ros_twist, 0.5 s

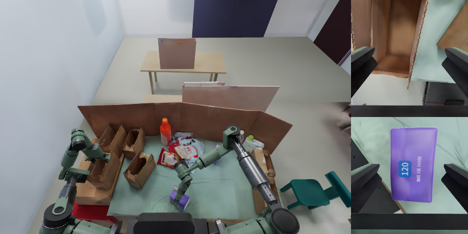R 241 -50 128, 6 11 -99, 84 -54 0, 74. L 414 457 270, 1 0 -100, 4 -100 1, 75. Camera -77 -31 1254, 67 0 -75, -1 -100 -1

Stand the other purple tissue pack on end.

right_twist: {linear: {x: 0.013, y: 0.013, z: 0.047}, angular: {x: -0.14, y: 0.08, z: 0.02}}
right_gripper: {position: 0.075}
left_twist: {linear: {x: 0.000, y: 0.000, z: 0.000}, angular: {x: 0.00, y: 0.00, z: 0.00}}
left_gripper: {position: 0.075}
